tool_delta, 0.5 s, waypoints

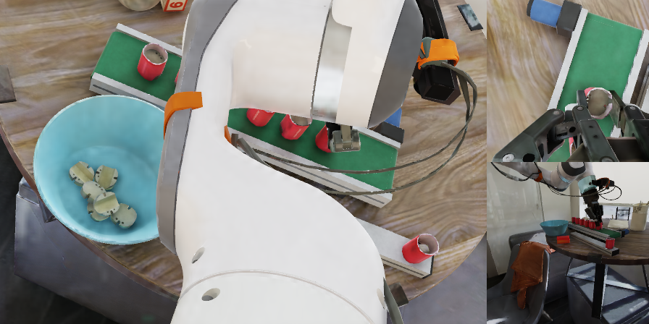R 327 635 396, 38 93 2, 5 0 -100, 28. Camera 711, 28 85 45, 95 -31 0

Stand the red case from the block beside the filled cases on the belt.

R498502499500500500472
